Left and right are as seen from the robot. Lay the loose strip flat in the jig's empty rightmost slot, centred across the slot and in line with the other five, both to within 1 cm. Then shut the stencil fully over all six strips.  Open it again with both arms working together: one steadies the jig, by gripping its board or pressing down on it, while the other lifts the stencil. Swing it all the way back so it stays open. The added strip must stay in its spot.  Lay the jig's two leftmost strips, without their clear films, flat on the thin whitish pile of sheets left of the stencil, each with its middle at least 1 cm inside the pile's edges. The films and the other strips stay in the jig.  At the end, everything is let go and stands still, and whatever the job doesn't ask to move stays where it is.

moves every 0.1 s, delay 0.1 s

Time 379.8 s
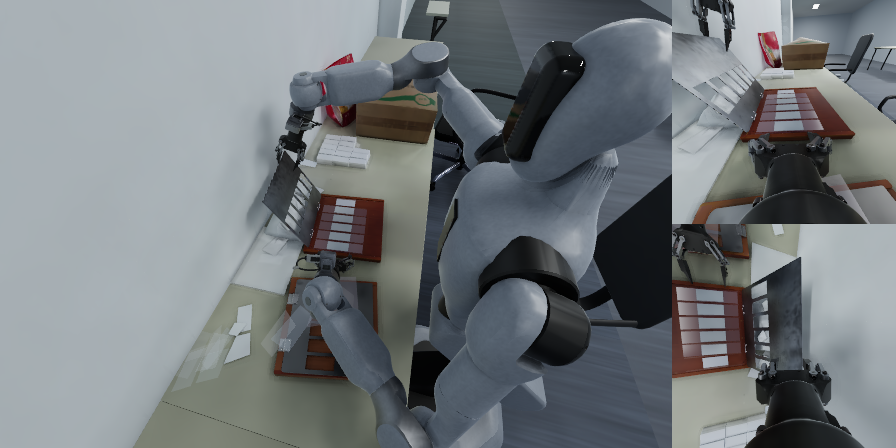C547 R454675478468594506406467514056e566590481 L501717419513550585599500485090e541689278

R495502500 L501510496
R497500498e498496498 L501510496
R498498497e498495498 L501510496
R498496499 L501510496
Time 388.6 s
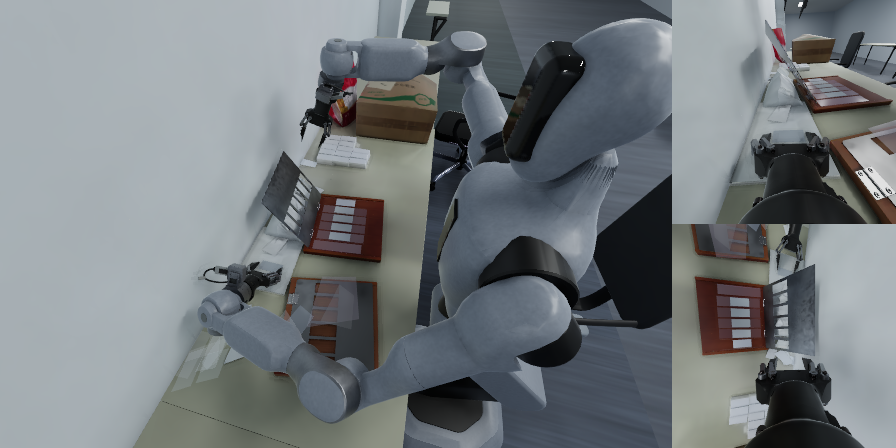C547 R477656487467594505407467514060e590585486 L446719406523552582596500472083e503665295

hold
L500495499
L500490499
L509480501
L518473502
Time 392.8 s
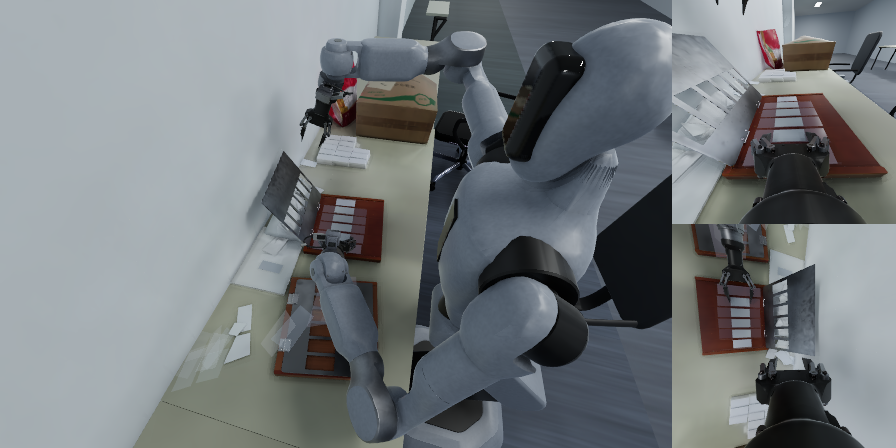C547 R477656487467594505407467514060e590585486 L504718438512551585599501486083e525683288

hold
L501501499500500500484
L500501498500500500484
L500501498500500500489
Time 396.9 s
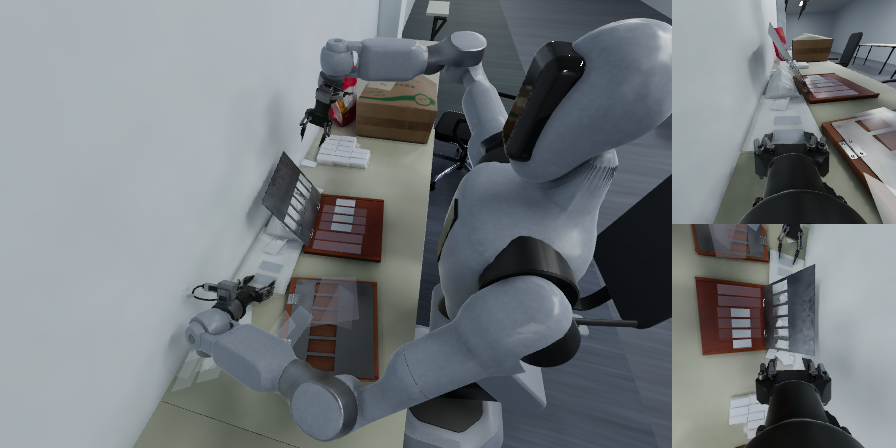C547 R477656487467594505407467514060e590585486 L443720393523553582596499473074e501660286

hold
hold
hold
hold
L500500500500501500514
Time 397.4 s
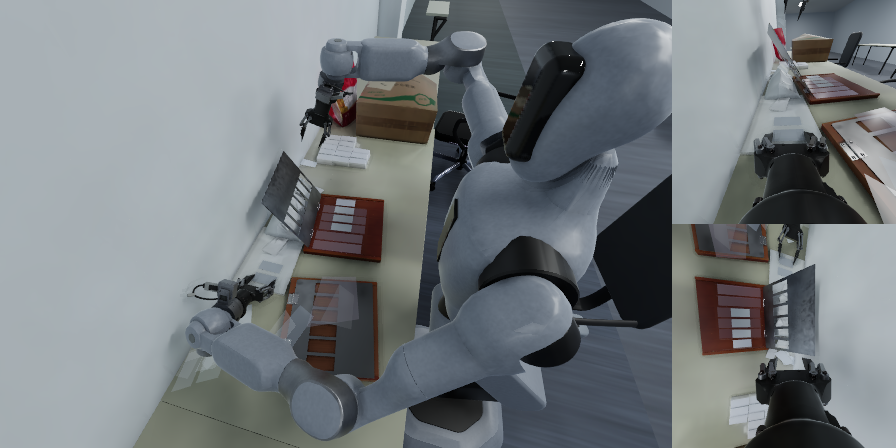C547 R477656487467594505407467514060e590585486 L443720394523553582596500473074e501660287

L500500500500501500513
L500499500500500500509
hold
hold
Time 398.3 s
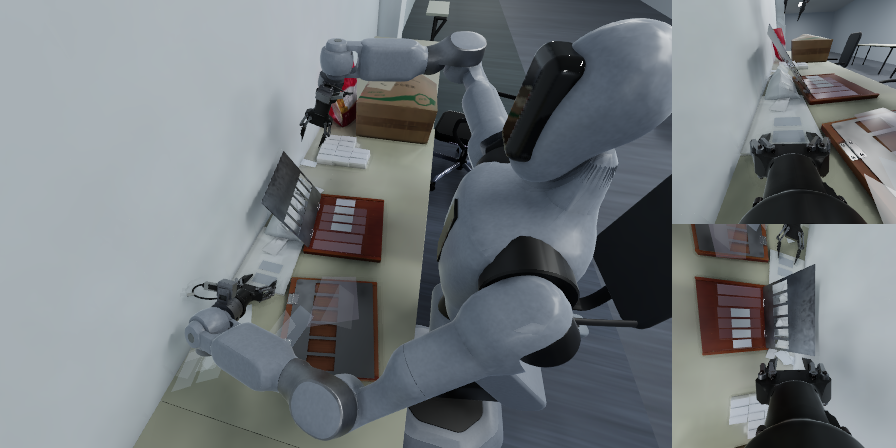C547 R477656487467594505407467514060e590585486 L443719394524553582596499473085e501659286

L500476497
L499468485
L499464474
L498465467
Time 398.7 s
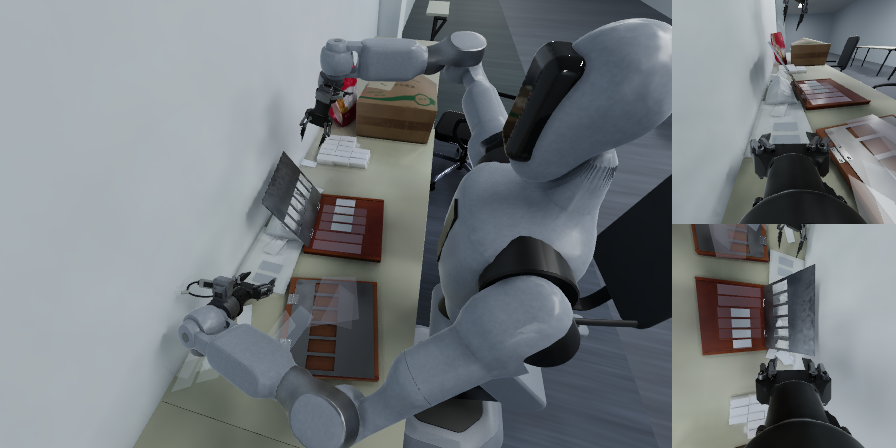C547 R477656487467594505407467514060e590585486 L443710389524553582596499473085e501657280

L500467468
L500475476
L500481483e499486483
L501489493e498489491
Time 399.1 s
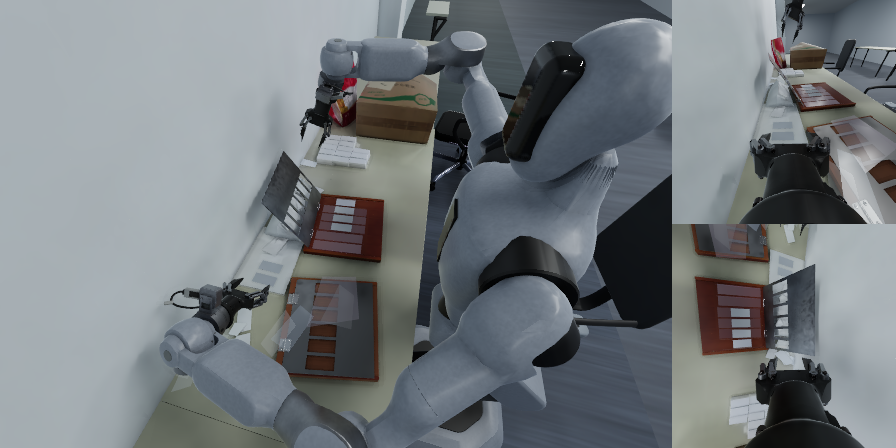C547 R477656487467594505407467514060e590585486 L443699377524552582596499473085e503653269

L499497497
L501500502
L500499502
L500499502
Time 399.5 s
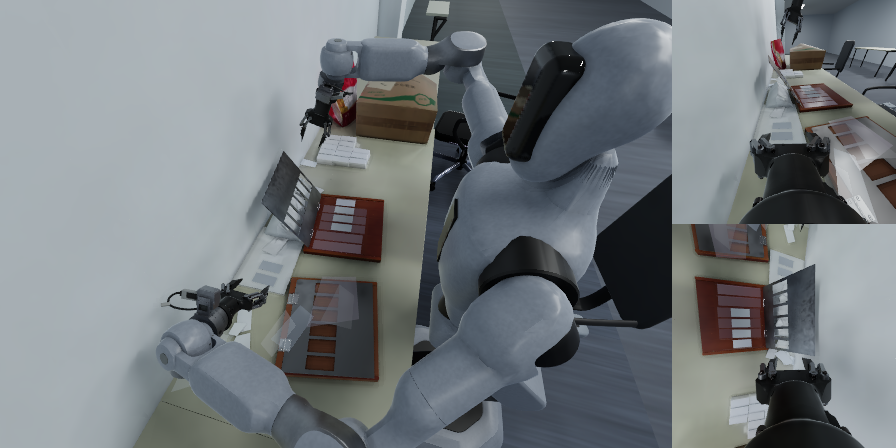C547 R477656487467594505407467514060e590585486 L443698375524552582596499473085e502651267

L500499502
hold
hold
hold
hold
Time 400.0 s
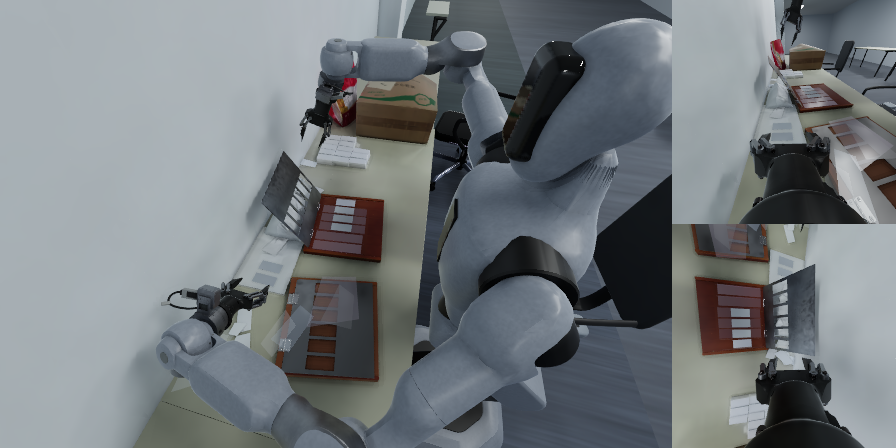C547 R477656487467594505407467514060e590585486 L443697376524552582596500472085e502651267

hold
hold
hold
hold
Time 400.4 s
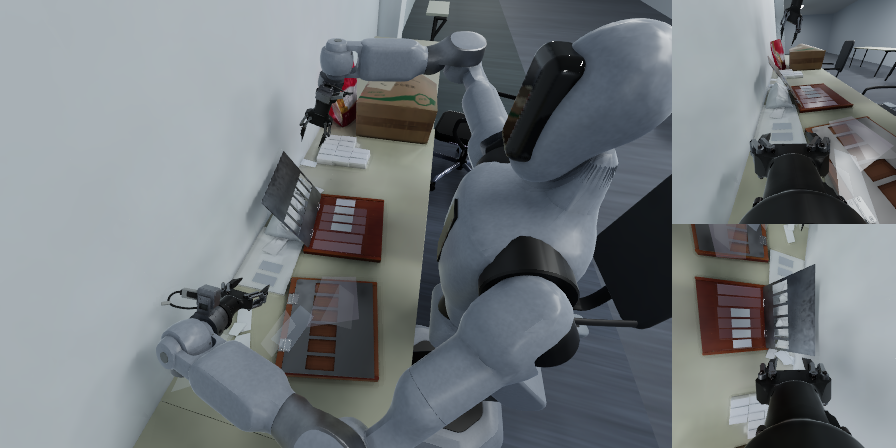C547 R477656487467594505407467514060e590585486 L443697376524552582596500472085e502651267

hold
hold
hold
hold
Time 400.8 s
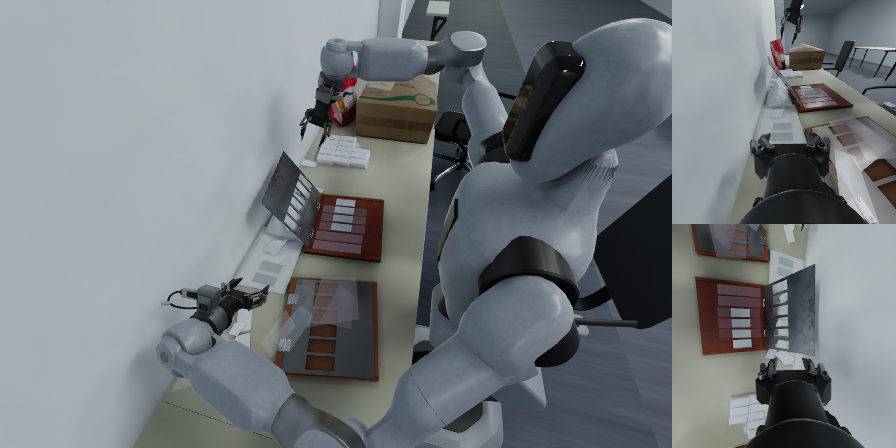C547 R477656487467594505407467514060e590585486 L443697376524552582596500472085e502651267

done
